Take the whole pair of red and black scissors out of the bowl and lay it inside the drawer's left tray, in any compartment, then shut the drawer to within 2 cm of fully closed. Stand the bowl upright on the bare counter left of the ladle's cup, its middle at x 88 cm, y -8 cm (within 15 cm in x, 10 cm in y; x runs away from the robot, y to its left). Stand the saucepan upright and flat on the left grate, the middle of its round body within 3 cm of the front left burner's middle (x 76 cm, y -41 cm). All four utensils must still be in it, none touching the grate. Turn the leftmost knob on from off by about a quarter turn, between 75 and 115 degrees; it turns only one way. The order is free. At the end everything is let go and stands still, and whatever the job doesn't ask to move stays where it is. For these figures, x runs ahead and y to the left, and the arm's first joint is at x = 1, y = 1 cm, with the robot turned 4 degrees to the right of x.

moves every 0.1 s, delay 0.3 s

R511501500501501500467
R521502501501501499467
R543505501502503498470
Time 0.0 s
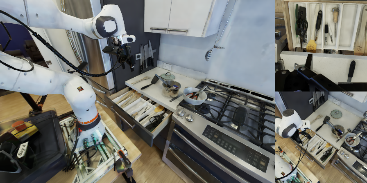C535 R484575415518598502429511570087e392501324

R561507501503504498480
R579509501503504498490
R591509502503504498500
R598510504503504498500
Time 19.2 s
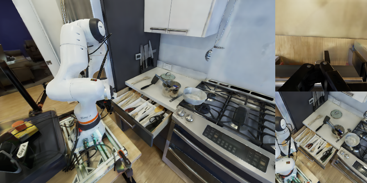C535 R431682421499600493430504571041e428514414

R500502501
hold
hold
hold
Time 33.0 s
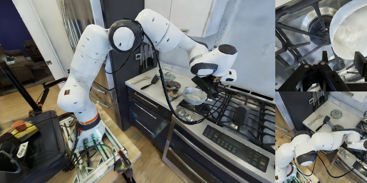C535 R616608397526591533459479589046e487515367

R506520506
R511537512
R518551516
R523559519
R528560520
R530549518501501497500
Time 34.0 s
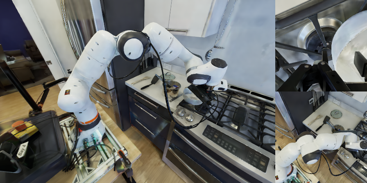C535 R617628403523592531459480589046e493524370

R521511508503502497500
R519507506503501497500
R517505505503501497500
R516504505503501497500
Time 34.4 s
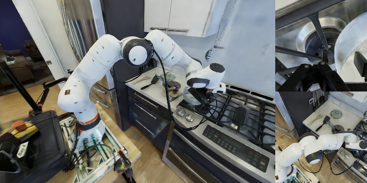C535 R619634405523592531459480589046e496529371

R515505505502501497500
R514505504502501498500
R511504503502501498500
R508501502
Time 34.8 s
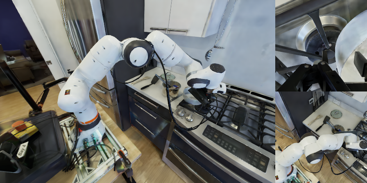C535 R621634405524592531459480589046e497531371

R504499501
R501497500
R499497500
R498498500
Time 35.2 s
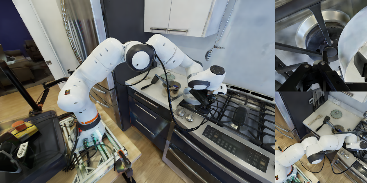C535 R624636406526591533459479589046e498534371

R497499500
R497499500
R497499500
R497499499
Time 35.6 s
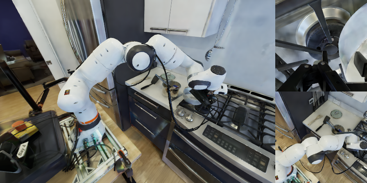C535 R625636406526591533459479589046e499534371

R497499499
R497499499
R497499499
R497499499
R497499499
R497499499
R497499499
R497499499
R497499499500500501460
R497499500500500501460
R498500500500500500460
R498500500500500500468
R499500500500500500477
R500501500500500500487
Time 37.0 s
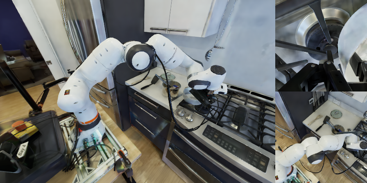C535 R624635406526591533459479589027e498534371

R500501500500500500493
R500501500500500500493
R500501500500500500493
R500492500
